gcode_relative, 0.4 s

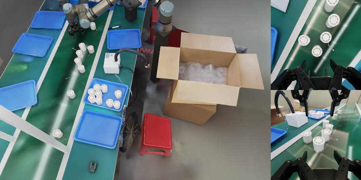R 600 -312 86, 29 82 -48, 94 -33 0, 82. L 627 -230 174, -1 0 -100, 94 -33 -1, 76. Camera 1072 1026 1466, -31 -35 -88, -74 67 0

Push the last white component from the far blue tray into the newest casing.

T1 G91 G1 X-0.1 Y0.5 Z-0.3 A0.0 B0.0 C0.0 S82.1
T2 G91 G1 X-0.2 Y-0.7 Z0.1 A0.0 B0.0 C0.0 S76.3
